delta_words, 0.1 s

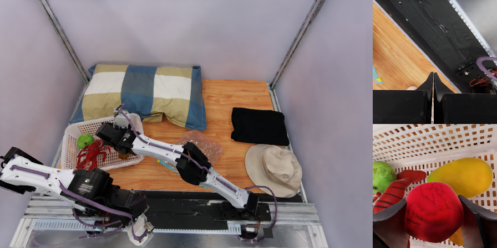R -307 820 448, -38 60 70, 91 37 17, 58. L -141 718 127, 38 92 -10, -68 20 -71, 0. Camera 919, 2 84 54, 100 -2 0

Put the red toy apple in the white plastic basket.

R right 1 down 21 near 5 tipnear 1 cw 1 tipright 2 close 41 L right 0
